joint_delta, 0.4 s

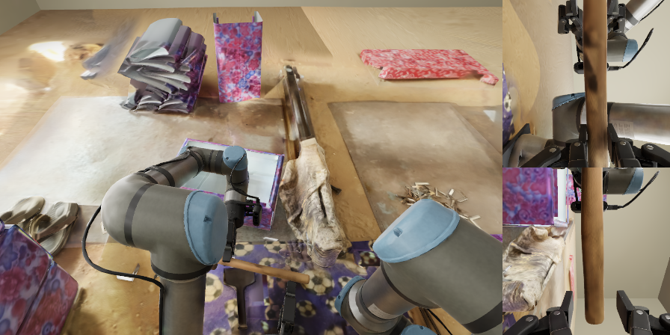R joints 37 -97 -123 -140 54 89, 145 -55 300, 97 -26 1, -1 2 100, 50. L joints -104 -119 -92 -148 82 90, 231 110 297, -100 9 0, 0 0 100, 24. Camera -80 52 1005, 68 -2 -73, -3 -100 0

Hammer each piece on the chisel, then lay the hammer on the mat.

R487509489503486500499 L500500500500500500476
